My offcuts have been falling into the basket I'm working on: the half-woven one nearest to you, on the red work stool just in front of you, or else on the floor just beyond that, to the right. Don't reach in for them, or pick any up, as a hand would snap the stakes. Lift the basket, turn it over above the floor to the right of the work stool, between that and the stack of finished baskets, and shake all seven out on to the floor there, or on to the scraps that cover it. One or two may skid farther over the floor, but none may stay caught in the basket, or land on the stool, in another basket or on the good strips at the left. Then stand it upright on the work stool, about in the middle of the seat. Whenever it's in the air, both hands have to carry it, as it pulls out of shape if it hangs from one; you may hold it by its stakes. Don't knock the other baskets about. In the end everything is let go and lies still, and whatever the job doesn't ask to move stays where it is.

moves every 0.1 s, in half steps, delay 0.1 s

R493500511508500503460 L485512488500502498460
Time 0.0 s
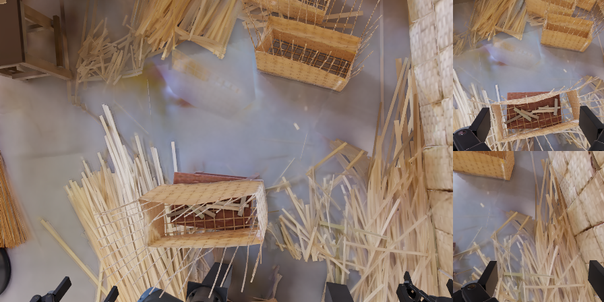C580 R584717175507589545599499488087 L419636192507587549599498490087

R486502522515498506460 L467524477502502498460
R472504541533496507460 L439544456502502496460
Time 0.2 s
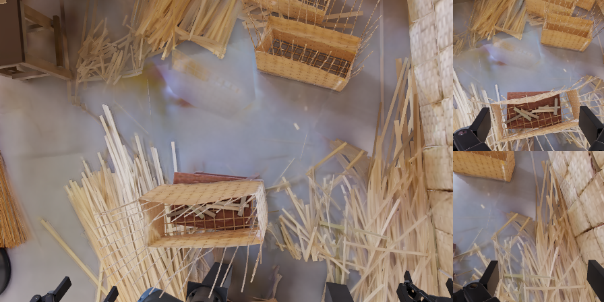C580 R584717175507589545599499488086 L418637191507587549599498490087

R463504552545496505469 L424554444504502496467
R460504557557498502484 L415560437504502496484
